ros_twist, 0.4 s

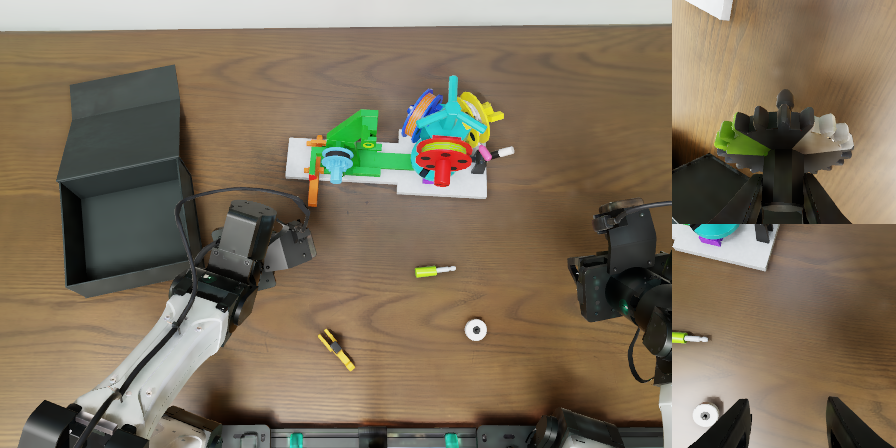R 233 -270 215, 57 11 -81, 19 -98 0, 36. L 305 186 84, 58 5 -82, -78 -25 -57, 17. Camera 42 40 915, 33 2 -94, 0 -100 -2

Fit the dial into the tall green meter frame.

right_twist: {linear: {x: 0.000, y: 0.000, z: 0.000}, angular: {x: 0.00, y: 0.00, z: 0.00}}
right_gripper: {position: 0.036}
left_twist: {linear: {x: 0.034, y: -0.117, z: -0.009}, angular: {x: -0.11, y: -0.45, z: 0.47}}
left_gripper: {position: 0.000}
